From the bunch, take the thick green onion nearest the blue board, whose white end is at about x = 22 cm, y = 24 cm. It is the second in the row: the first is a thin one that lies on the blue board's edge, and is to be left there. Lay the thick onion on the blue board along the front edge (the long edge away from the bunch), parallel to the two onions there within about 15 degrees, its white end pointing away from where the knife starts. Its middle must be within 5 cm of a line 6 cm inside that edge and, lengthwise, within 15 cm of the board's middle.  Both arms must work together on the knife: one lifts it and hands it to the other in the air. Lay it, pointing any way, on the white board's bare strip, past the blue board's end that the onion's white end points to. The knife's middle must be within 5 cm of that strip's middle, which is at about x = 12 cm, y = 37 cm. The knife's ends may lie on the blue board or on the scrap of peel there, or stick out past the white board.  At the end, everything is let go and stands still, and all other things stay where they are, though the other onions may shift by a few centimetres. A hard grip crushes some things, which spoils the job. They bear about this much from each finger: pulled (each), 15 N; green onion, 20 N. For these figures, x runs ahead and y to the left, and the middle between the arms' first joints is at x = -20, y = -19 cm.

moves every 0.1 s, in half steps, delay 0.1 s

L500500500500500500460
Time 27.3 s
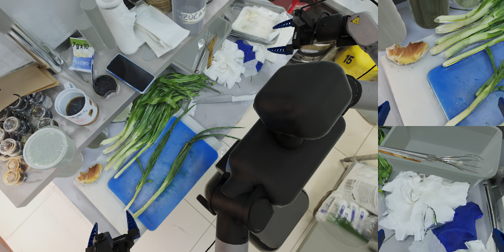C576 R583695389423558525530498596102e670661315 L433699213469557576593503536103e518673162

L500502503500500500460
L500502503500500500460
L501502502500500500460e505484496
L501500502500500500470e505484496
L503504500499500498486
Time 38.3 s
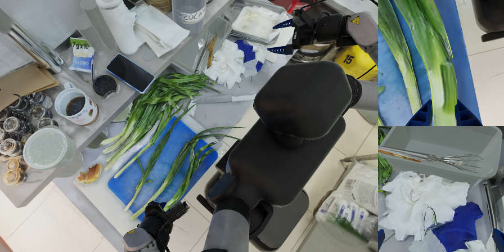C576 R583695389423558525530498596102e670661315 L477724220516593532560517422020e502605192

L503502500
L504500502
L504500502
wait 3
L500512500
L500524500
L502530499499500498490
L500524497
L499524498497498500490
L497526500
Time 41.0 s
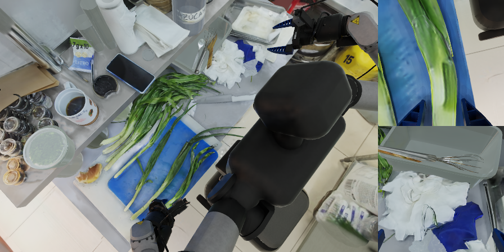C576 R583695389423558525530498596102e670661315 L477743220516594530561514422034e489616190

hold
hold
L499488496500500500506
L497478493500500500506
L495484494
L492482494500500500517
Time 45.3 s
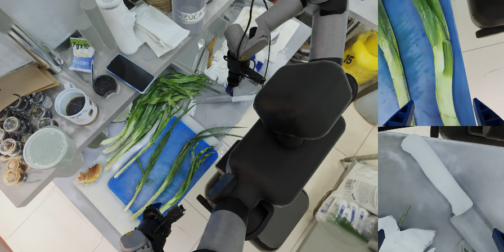C576 R555737350525596491458502409102e591630375 L474729216517594529560514421056e498608192

R507532464496440485500e419514483
R508528468494448487500e429516483
R507524474497458490500e442514483
R506518479498466491500e455512485
R507514484497474493500e467510488
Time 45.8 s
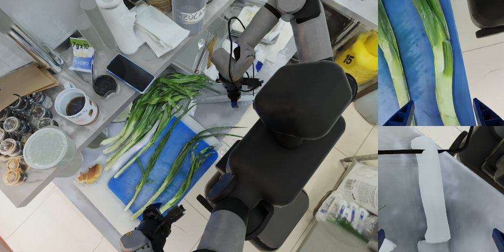C576 R556743343535593500497501400102e574633372 L474729216517594529560514421056e498608192

R504508492499484496500e481506492
R502504499e492502496
hold
hold
hold
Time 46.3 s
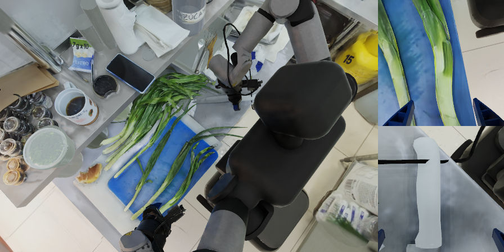C576 R557745341538593503507500400102e570635371 L474729216517594529560514421056e498608192

hold
R498508510500502500460
R494514518500502500460
R492514519500502500460
R498514510500502500475
R500516503500500500488
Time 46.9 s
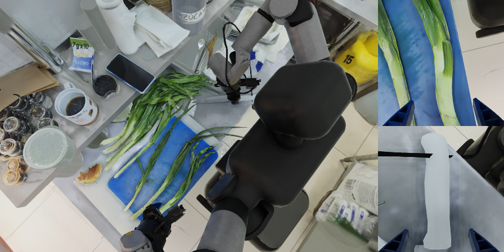C576 R556747344538592503506500400052e570636371 L474729216517594529560514421056e498608192

R500516500e502524509
R498516501e505524509
R497516497
R497514500
R497514500
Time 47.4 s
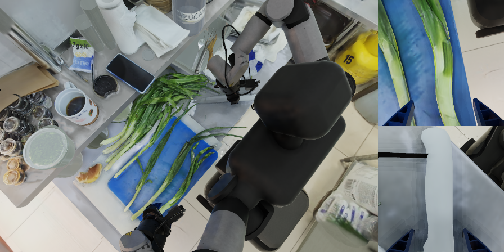C576 R557751344538592503507500400045e570640372 L474729216517594529560514421056e498608192

R500514500
R500510500500502500460
R500506500500502500460e508516506
R498502501498500501469e509514508
R499502498498500501471
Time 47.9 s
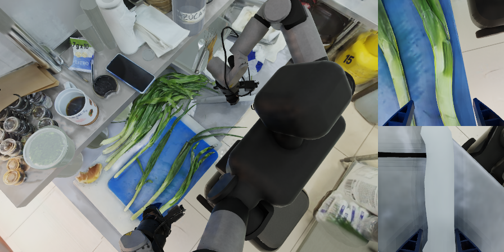C576 R557753344538592503507500400030e570642373 L474729216517594529560514421056e498608192

R503496500500500500470
R508490501500500500470
R518488500
R525490503
R528492503
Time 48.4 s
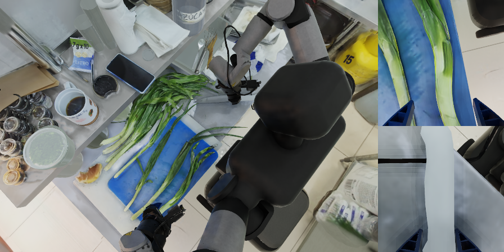C576 R559751344538592502507500400030e573642374 L474729216517594529560514421056e498608192

R528492503
R524494501
R524492501
R524488501
R525488503
